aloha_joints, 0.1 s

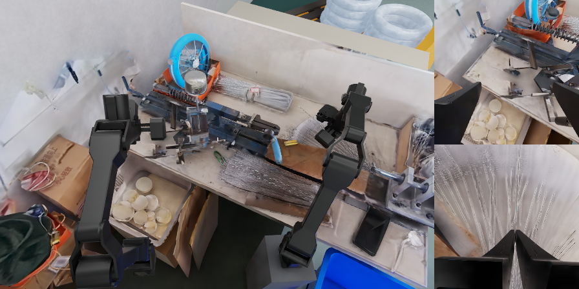R joints -29 125 108 -58 -1 -67, 424 -467 77, 24 -12 -96, 58 -77 24, 1. L joints 0 70 72 -45 0 1, 350 230 259, 74 0 -68, -1 -100 -1, 86. Camera -158 18 891, 56 -3 -83, -5 -100 1
[-0.004, 1.225, 1.264, -0.782, -0.007, 0.010, 1.00, -0.511, 2.174, 1.888, -1.013, -0.016, -1.172, 0.01]

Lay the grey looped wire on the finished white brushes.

[-0.004, 1.225, 1.264, -0.782, -0.007, 0.010, 1.00, -0.517, 2.318, 2.060, -1.117, -0.025, -1.130, 0.00]
